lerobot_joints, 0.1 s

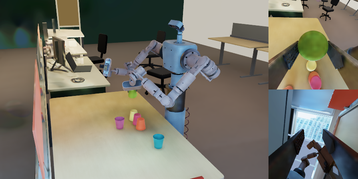R joints -57 64 71 -80 128 58 -2, 561 -138 439, 30 93 22, 26 14 -96, 44. L joints -131 -95 140 -90 -70 78 34, 369 -64 252, -26 -77 -58, -96 24 11, 60. Camera 992 1674 932, -33 -88 -34, -94 35 0
{"right_j1.pos": -57.3, "right_j2.pos": 63.9, "right_j3.pos": 71.1, "right_j4.pos": -80.3, "right_j5.pos": 128.4, "right_j6.pos": 57.9, "right_j7.pos": -2.0, "right_grip.pos": 54, "left_j1.pos": -131.1, "left_j2.pos": -95.1, "left_j3.pos": 140.1, "left_j4.pos": -90.3, "left_j5.pos": -69.6, "left_j6.pos": 78.5, "left_j7.pos": 34.4, "left_grip.pos": 74}

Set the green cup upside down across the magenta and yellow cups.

{"right_j1.pos": -57.3, "right_j2.pos": 63.9, "right_j3.pos": 71.1, "right_j4.pos": -80.3, "right_j5.pos": 128.4, "right_j6.pos": 57.9, "right_j7.pos": -2.0, "right_grip.pos": 54, "left_j1.pos": -136.5, "left_j2.pos": -96.1, "left_j3.pos": 150.1, "left_j4.pos": -87.2, "left_j5.pos": -63.4, "left_j6.pos": 88.4, "left_j7.pos": 40.5, "left_grip.pos": 55}
